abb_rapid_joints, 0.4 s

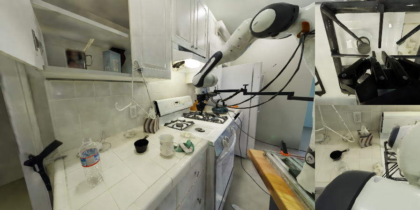R joints -22 17 -22 -115 8 131 -27, 440 -402 157, -1 1 -100, 32 95 0, 18. Camera 375 531 376, 45 -88 -15, -89 -45 -3
MoveAbsJ [-21.7,17.1,-21.6,-114.8,7.7,131.0,-27.3], vmax, fine, tool0;
g_MoveTo 18.2;

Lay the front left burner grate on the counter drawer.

MoveAbsJ [-16.1,7.6,-22.0,-126.6,3.8,134.5,-11.1], vmax, fine, tool0;
g_MoveTo 57.7;
